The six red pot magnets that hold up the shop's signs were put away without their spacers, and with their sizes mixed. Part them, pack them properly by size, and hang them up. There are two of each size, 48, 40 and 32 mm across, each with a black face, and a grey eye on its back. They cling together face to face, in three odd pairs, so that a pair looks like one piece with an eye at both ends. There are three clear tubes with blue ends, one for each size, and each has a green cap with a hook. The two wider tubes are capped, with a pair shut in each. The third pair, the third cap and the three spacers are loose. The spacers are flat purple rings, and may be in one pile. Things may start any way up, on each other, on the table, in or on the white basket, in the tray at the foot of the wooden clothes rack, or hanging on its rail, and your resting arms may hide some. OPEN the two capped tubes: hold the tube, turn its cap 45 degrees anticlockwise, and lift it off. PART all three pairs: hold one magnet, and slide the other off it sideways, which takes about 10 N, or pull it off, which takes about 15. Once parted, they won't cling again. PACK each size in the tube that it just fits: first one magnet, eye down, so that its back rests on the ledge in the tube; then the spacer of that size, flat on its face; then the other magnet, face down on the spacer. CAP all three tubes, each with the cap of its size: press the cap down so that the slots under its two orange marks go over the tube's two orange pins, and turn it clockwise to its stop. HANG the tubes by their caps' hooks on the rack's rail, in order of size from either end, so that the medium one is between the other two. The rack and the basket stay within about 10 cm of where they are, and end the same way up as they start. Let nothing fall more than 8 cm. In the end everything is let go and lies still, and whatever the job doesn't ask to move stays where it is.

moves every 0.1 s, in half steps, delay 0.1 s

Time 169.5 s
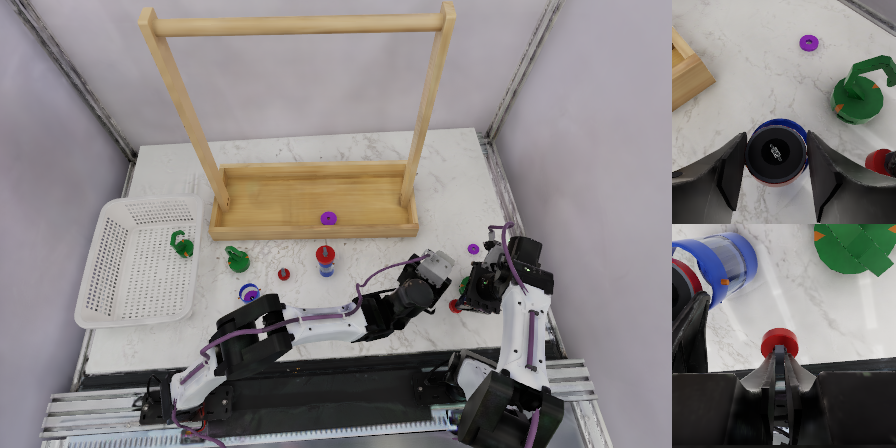C560 R570718322480591535592530474007 L558714341561530574576504436048

R495494524512494505493 L503492510
R495494520512494505493 L502502504
R493494520510494505493 L498510502
R493494518510494505493 L498512500
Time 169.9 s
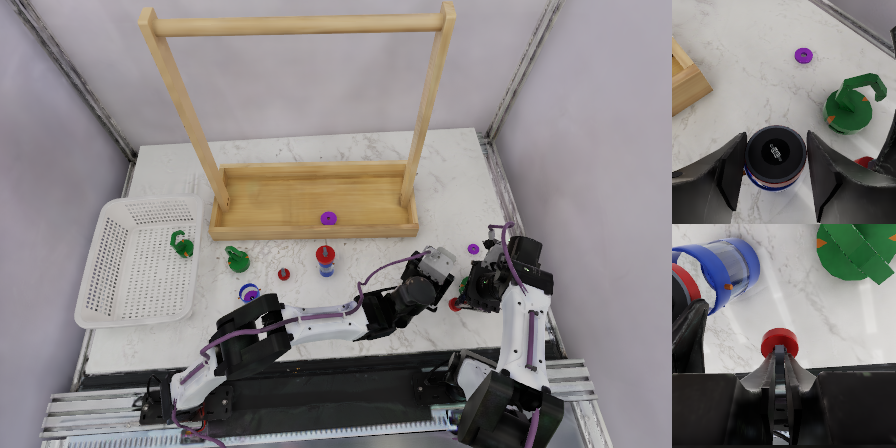C560 R570717324479590537592531476007 L559711341561528574577501436048

R495496512506496502493 L496512502
R498498506 L498512502
L498510502
L498510502
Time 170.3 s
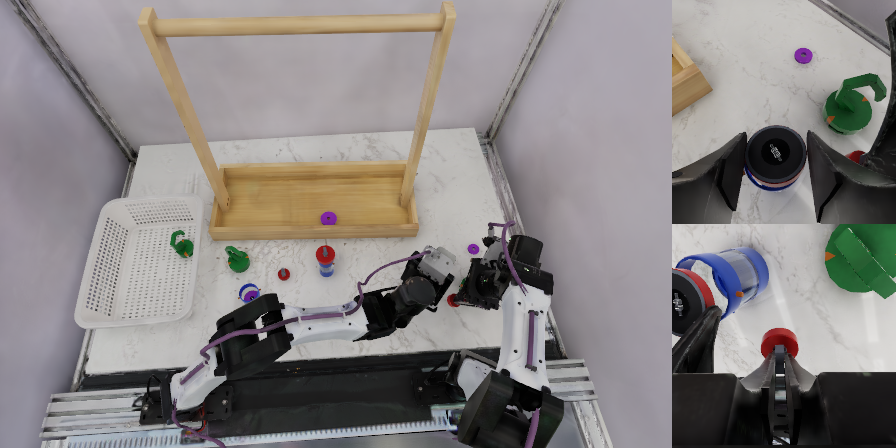C560 R570717325478589540592533478007 L559711341561528574577501436048

L498510500
L498510500
L498508502
L498506502
hold
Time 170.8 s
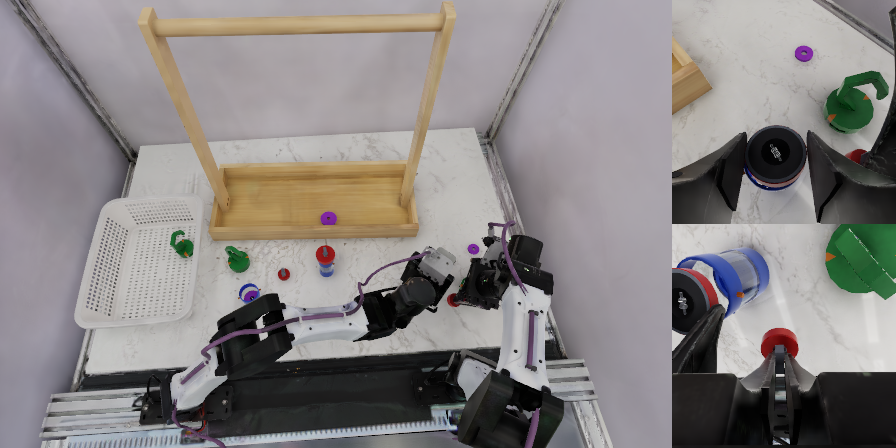C560 R570717325477589540592533478007 L559713341561529574577502436048

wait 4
L498502502
L498508502
L498514502
L498520502
L496524502
L496522502
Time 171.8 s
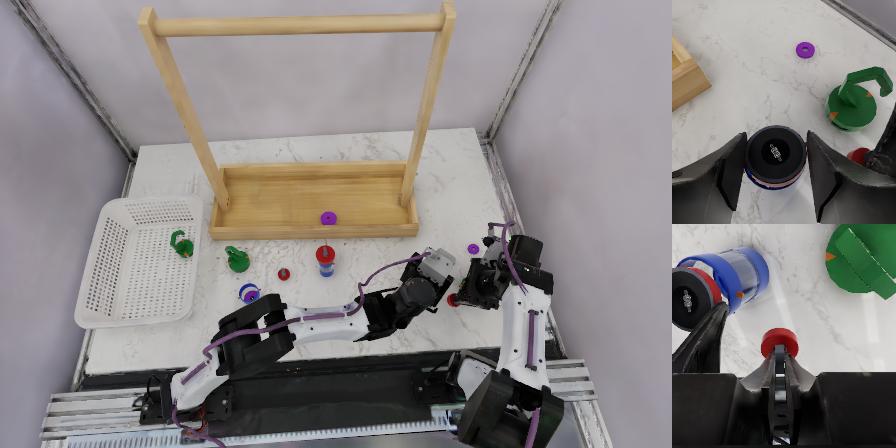C560 R570717325477589540592533478007 L559715341560530574577502436048

L496518502
L496514502
L496510502
L496508502
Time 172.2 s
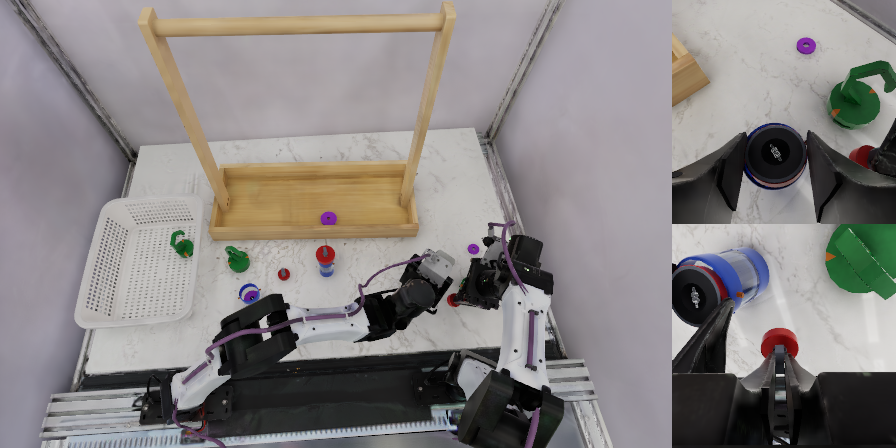C560 R570717325477589540592533478007 L559716341560530574577502436048

L496510502
L496510502
L496508502
L496506500
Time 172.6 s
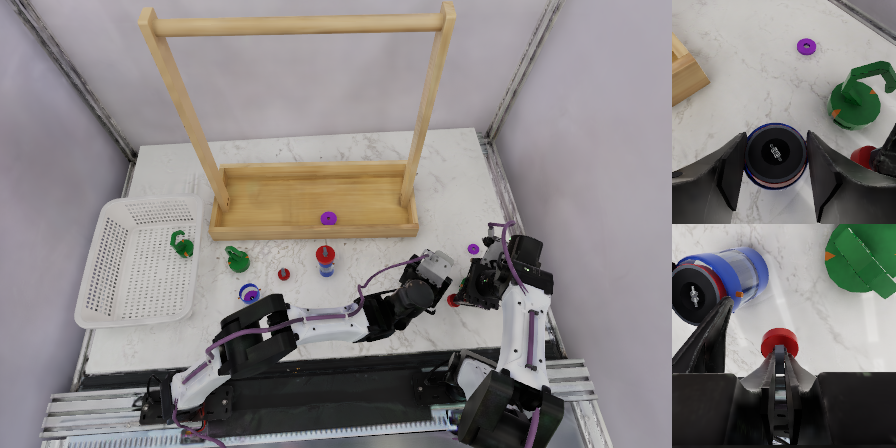C560 R570717325478589540592533478007 L558716341561529574577502436048

hold
hold
hold
L498504500
